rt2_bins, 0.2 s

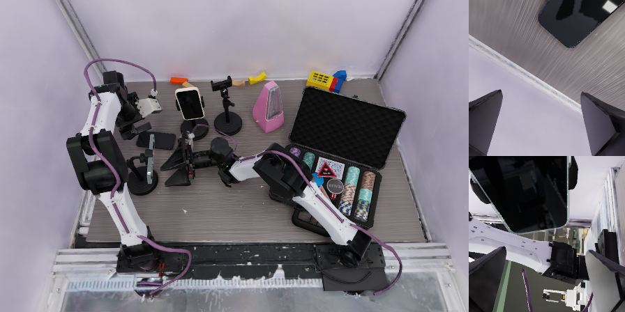R 235 251 140, -23 96 14, -11 12 -99, 86. L 441 418 123, 33 3 -94, -85 -42 -31, 86. Camera -175 18 965, 50 2 -87, -1 -100 -3

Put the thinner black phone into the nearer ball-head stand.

0 139 111 129 112 112 116 48 133 127 115 128 141 104 0
